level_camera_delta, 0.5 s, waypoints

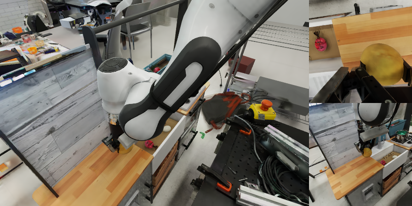R -114 534 384, -5 100 6, -66 1 -75, 54. Camera 686, 0 65 76, 100 0 0

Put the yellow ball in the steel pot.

R613434681495521499460
